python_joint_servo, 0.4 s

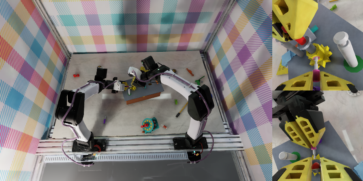R joints 36 105 87 -35 -28 -32, 343 33 174, 16 69 -71, 97 -23 0, 9. L joints -13 99 56 -7 58 79, 343 78 128, 13 -90 -41, -86 11 -50, 7. Camera -162 21 959, 49 -1 -87, -2 -100 -1
right.servo_j([0.621, 1.839, 1.522, -0.611, -0.489, -0.552])
right.gripper.move(0.009)
left.servo_j([-0.235, 1.724, 0.972, -0.116, 1.014, 1.379])
left.gripper.move(0.007)

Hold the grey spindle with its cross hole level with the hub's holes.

right.gripper.move(0.000)
left.servo_j([-0.268, 1.726, 0.966, -0.065, 0.988, 1.334])
left.gripper.move(0.000)
